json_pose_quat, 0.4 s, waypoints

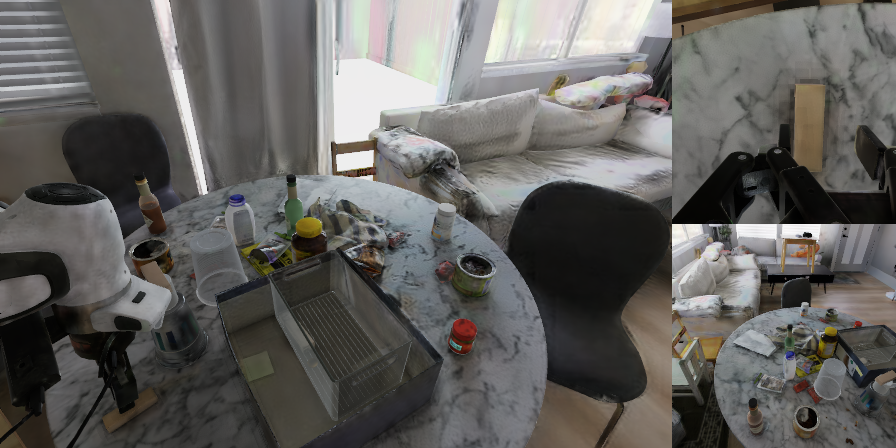R 275 -74 49, -16 2 -99, 21 98 -2, 52. Camera 222 -515 583, 68 46 -57, 57 -82 1
{"arm": {"position": [0.275, -0.074, 0.049], "rotation": [0.082, -0.105, -0.991, 0.000], "gripper": 0.052}}

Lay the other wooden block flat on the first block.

{"arm": {"position": [0.267, -0.081, 0.017], "rotation": [0.080, -0.091, -0.993, -0.008]}}
